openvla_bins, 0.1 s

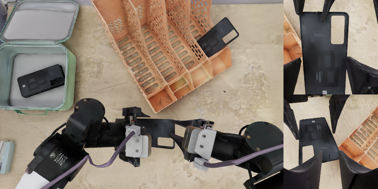R 76 85 481, -89 -22 41, 24 -97 -1, 29. L 15 104 525, 91 7 41, -1 99 -13, 76. Camera 713, -2 -13 -99

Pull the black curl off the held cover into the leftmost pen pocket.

127 128 129 128 131 128 0 128 128 128 128 128 128 174
